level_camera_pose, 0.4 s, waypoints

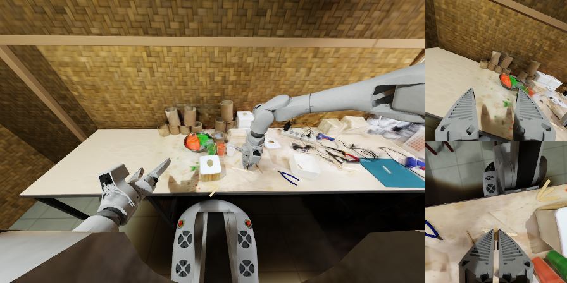R 203 567 423, 0 100 -1, -99 0 15, 9. L -243 416 317, -2 39 92, 94 -32 15, 119. Base. Camera 637, 0 66 75, 100 -1 0
R551642356500600499401500515009 L439604329498539592594468515119 B500500500

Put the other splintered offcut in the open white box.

R588632359500600500400500497009
